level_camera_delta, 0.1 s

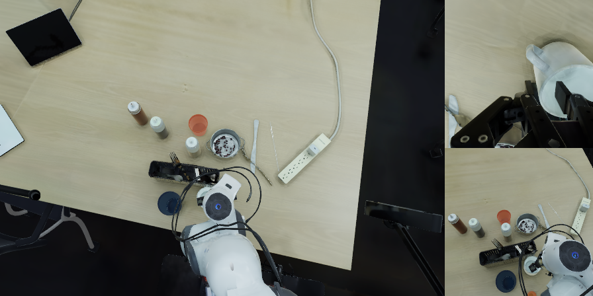R -20 1191 132, -2 98 18, -99 1 -15, 32. Camera 1284, 0 97 26, 100 0 0

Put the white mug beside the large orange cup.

R500510506500499500499
